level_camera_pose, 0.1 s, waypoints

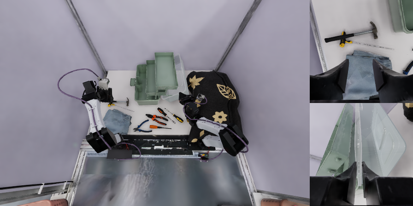R 190 774 518, 0 2 100, 57 82 -2, 12. L -351 757 478, 13 73 67, 98 -1 -19, 49. Camera 982, -1 87 49, 100 2 0
R548693379500502600557582498012 L412689369513573567598499481049

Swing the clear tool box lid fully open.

R550708378504510599525596490000 L412688370513572568598499482050
